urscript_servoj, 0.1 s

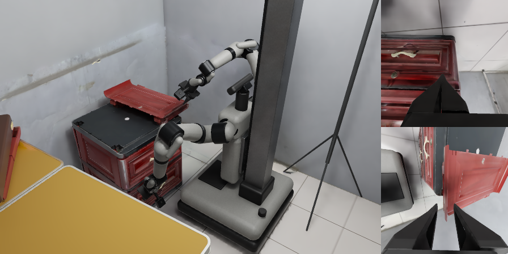R joints -120 38 -68 -127 80 73 -12, 301 41 623, 49 8 -87, 87 -1 49, 34. L joints 16 130 -32 -135 -88 17 -4, 297 384 238, 55 -7 -83, 9 100 -2, 0. Camera -600 1236 1483, 48 -67 -56, -82 -58 0
servoj([-2.0994, 0.6670, -1.1931, -2.2243, 1.4034, 1.2744, -0.2027]) # right
rq_move(159) # right
servoj([0.2764, 2.2739, -0.5544, -2.3527, -1.5390, 0.3038, -0.0687]) # left
rq_move(255) # left

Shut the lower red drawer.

servoj([-2.1067, 0.6738, -1.1690, -2.2244, 1.3829, 1.2969, -0.2550]) # right
rq_move(156) # right
servoj([0.2760, 2.2723, -0.5566, -2.3499, -1.5437, 0.3144, -0.0753]) # left
